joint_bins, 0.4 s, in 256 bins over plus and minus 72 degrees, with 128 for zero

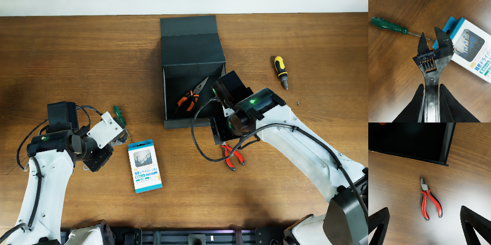R joints 31 93 69 -57 3 17, 284 -87 124, 16 6 -98, 24 -97 -1, 79. L joints 10 72 44 -50 15 54, 241 248 105, 25 -23 -94, -71 -71 -1, 16. Camera 23 36 903, 34 0 -94, -1 -100 0

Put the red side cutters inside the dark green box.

128 123 109 137 128 115 212 97 154 160 124 129 138 0
